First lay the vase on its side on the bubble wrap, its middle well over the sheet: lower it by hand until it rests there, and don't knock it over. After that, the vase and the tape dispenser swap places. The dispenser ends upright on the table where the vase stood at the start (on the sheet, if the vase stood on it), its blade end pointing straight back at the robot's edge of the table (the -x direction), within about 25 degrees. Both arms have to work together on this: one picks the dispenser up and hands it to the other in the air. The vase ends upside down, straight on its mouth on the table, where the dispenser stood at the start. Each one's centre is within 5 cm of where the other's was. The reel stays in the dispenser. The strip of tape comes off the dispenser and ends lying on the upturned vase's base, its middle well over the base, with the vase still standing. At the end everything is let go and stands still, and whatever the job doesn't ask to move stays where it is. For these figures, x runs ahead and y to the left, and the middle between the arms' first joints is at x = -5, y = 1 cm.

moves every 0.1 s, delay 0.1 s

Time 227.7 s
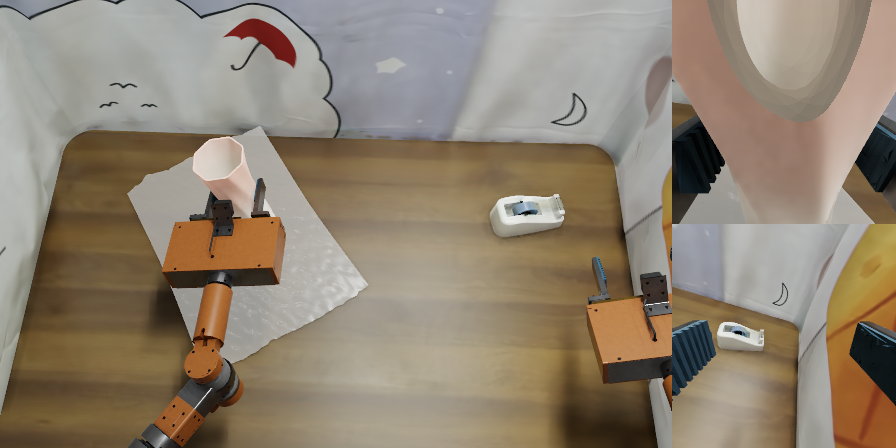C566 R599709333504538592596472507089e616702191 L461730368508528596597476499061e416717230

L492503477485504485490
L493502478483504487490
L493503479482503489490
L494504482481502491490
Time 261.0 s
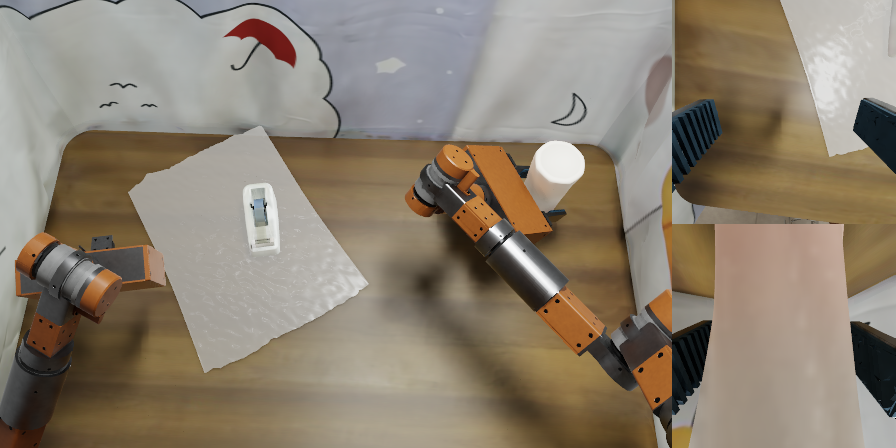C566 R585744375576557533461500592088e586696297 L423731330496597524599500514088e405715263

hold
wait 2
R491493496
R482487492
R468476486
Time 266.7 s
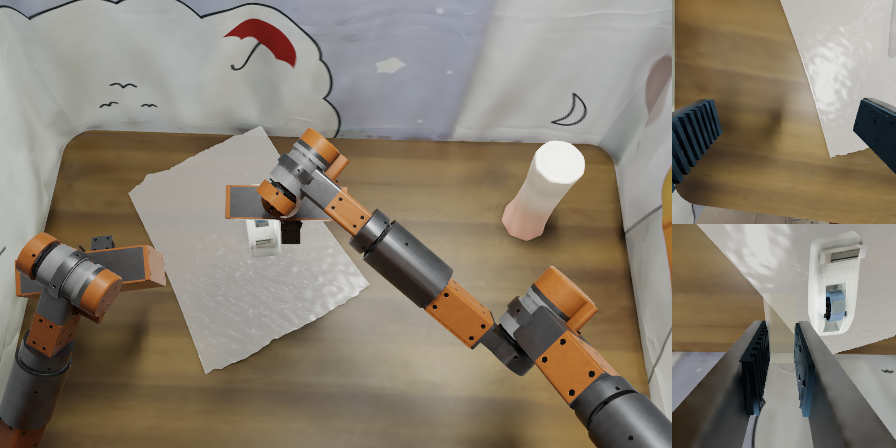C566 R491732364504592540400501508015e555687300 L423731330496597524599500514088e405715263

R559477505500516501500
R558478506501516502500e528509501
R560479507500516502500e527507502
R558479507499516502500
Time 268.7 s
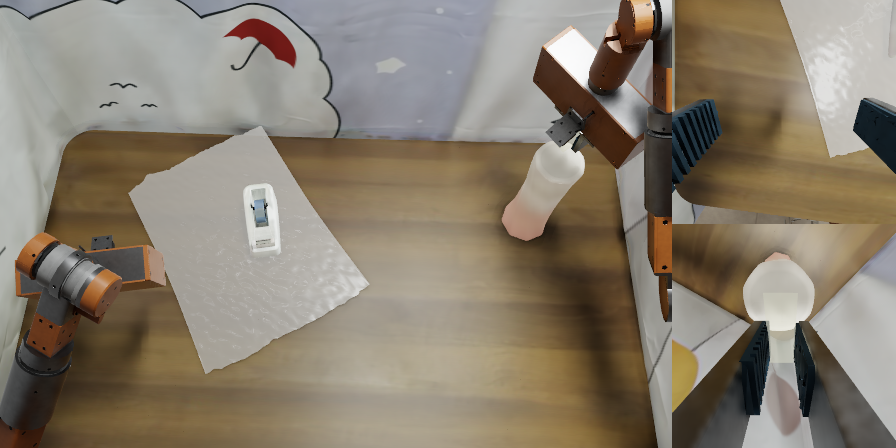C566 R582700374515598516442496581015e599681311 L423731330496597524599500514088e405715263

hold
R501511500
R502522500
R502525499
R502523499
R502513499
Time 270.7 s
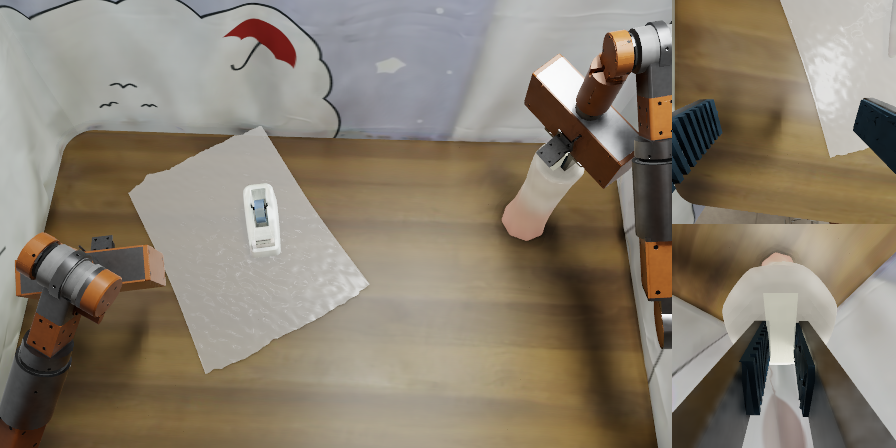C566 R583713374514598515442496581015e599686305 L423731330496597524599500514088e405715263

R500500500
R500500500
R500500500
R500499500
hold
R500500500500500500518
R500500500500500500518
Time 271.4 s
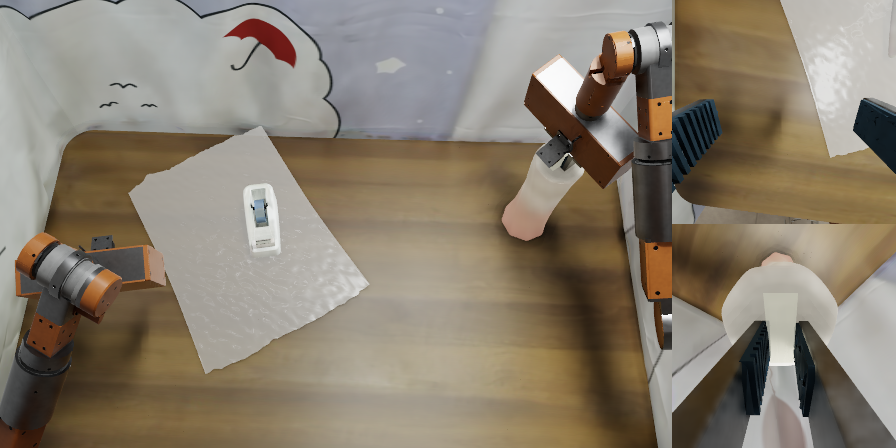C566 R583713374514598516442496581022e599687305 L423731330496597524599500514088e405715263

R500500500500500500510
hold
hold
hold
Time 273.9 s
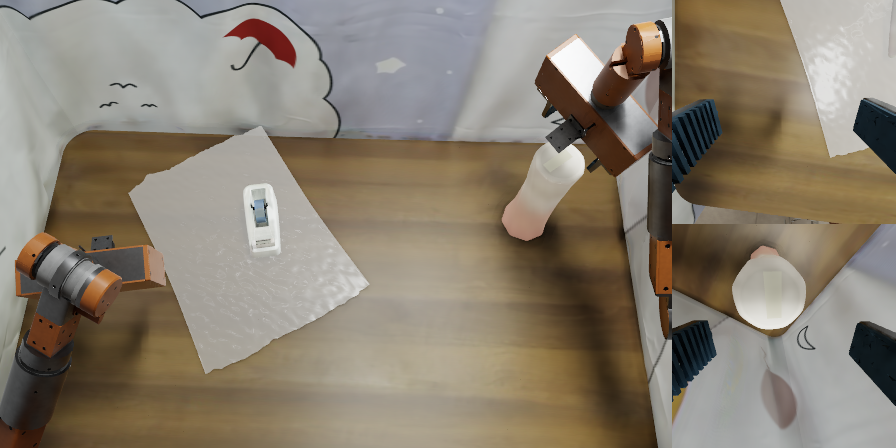C566 R582700374513596526442486580088e600684307 L423731330496597524599500514088e405715263

done
